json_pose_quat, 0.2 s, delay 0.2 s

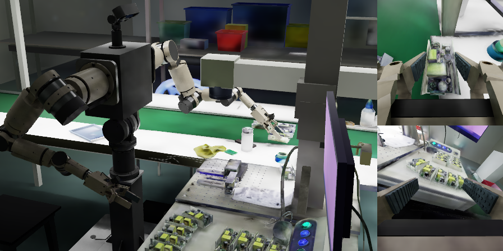R 286 -453 77, 93 -1 -38, 10 -95 29, 76. L 632 468 34, 75 -4 -66, -6 -100 0, 49. Camera 898 -1615 833, -32 88 -34, 94 34 0
{"right": {"position": [0.286, -0.453, 0.077], "rotation": [0.093, 0.820, 0.126, 0.550], "gripper": 0.076}, "left": {"position": [0.632, 0.468, 0.034], "rotation": [0.012, 0.911, -0.027, 0.411], "gripper": 0.049}}

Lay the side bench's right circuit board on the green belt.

{"left": {"position": [0.627, 0.552, 0.016], "rotation": [-0.001, 0.907, -0.003, 0.421], "gripper": 0.006}}
